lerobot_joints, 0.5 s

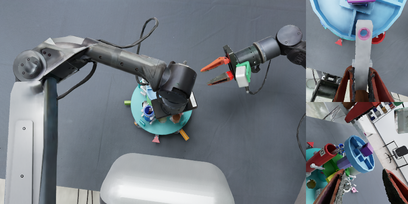R joints 33 147 -109 71 -77 -144, 457 -106 282, -44 86 -25, 49 47 74, 41. L joints -54 173 -69 -9 85 -125, 342 -15 271, 1 -3 -100, 36 -93 4, 14. Camera 159 23 1027, 26 3 -96, 10 -99 0
{"right_j1.pos": 33.3, "right_j2.pos": 147.1, "right_j3.pos": -108.9, "right_j4.pos": 70.9, "right_j5.pos": -77.3, "right_j6.pos": -143.6, "right_grip.pos": 50, "left_j1.pos": -54.1, "left_j2.pos": 172.6, "left_j3.pos": -68.8, "left_j4.pos": -9.4, "left_j5.pos": 85.5, "left_j6.pos": -125.1, "left_grip.pos": 17}

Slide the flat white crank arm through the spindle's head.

{"right_j1.pos": 33.3, "right_j2.pos": 147.1, "right_j3.pos": -108.9, "right_j4.pos": 70.9, "right_j5.pos": -77.3, "right_j6.pos": -143.6, "right_grip.pos": 51, "left_j1.pos": -52.9, "left_j2.pos": 174.2, "left_j3.pos": -68.9, "left_j4.pos": -7.3, "left_j5.pos": 88.1, "left_j6.pos": -127.8, "left_grip.pos": 0}
